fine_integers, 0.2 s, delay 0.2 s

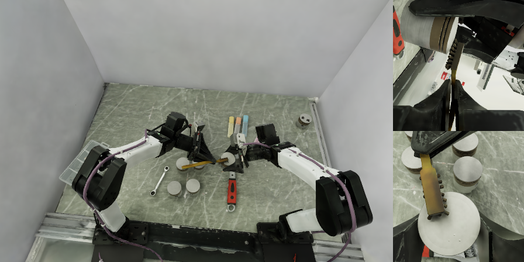R 243 -89 113, -2 94 -35, 100 3 2, 56. L 228 -35 168, -18 -93 -31, 15 -34 93, 6. Camera -109 26 901, 53 0 -85, -1 -100 0
24298,-8864,11337,-14349,-14922,-10181,5554,22784,-3488,16800,18961,178,-2777,633

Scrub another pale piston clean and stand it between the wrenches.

24216,-9057,10927,-14545,-14942,-10093,1455,23375,-1538,17382,18195,-73,-2642,0
